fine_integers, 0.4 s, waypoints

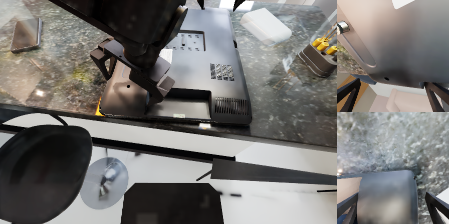R 786 -146 42, 29 -14 -95, -14 -98 10, 100. L 423 109 51, -7 40 -92, -44 -84 -33, 100. Base. Camera 218 24 308, 50 0 -87, 0 -100 0
78572,-14573,4158,29783,-1877,4560,10000,42340,10862,5146,-26843,6028,2166,10000,0,0,0

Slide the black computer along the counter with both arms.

78382,-14903,3452,29666,-2444,4396,9899,42196,13111,4635,-26697,5617,2422,9929,0,-3,-17
